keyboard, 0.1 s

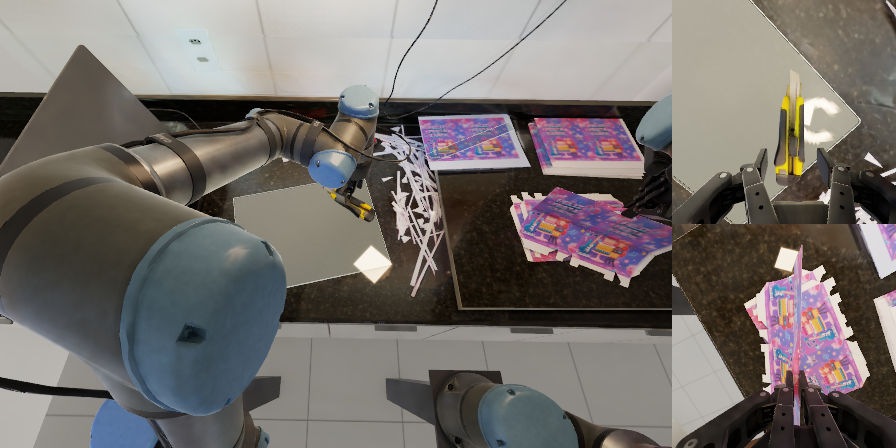R 639 560 308, 0 100 -1, 44 1 90, 9. L 48 700 438, 0 100 0, 53 0 85, 60. Camera 771, 0 90 44, 100 0 0

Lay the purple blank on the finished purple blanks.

R> d8 f18 w16 x8
